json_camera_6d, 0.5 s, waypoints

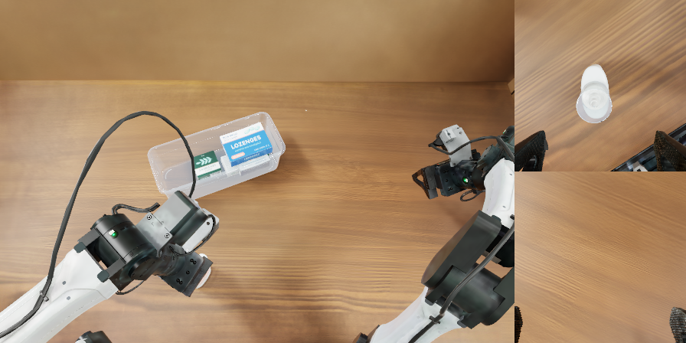R 399 3 883, -23 -5 97, 93 -32 21, 91. L -131 169 725, 15 29 95, 82 51 -28, 69. Camera 903, 1 -47 -88
{"right": {"position": [0.399, 0.003, 0.883], "rotation": [-0.295, -0.947, -0.125, 0.926, -0.316, 0.206], "gripper": 0.091}, "left": {"position": [-0.131, 0.169, 0.725], "rotation": [0.560, -0.813, 0.159, 0.816, 0.507, -0.279], "gripper": 0.069}}

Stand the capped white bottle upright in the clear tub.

{"right": {"position": [0.399, 0.003, 0.882], "rotation": [-0.296, -0.947, -0.125, 0.926, -0.316, 0.205], "gripper": 0.092}, "left": {"position": [-0.137, 0.174, 0.727], "rotation": [0.526, -0.837, 0.148, 0.840, 0.485, -0.243], "gripper": 0.069}}
